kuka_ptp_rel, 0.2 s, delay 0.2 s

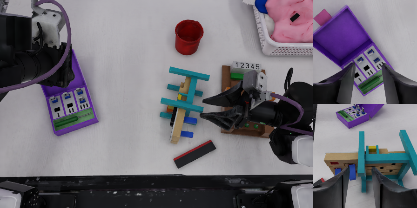R joints 5 78 11 58 -70 -7, 232 -129 130, 25 97 -4, 97 -25 -5, 36. L joints -13 71 55 -32 1 2, 319 236 160, 63 -17 -76, -25 -97 0, 44. Camera -3 6 699, 40 -1 -92, -1 -100 1

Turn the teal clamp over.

R: PTP_REL {A1 0.67, A2 1.74, A3 -0.17, A4 1.60, A5 0.72, A6 -0.25}
R: GRIP(36.0)
L: GRIP(44.3)
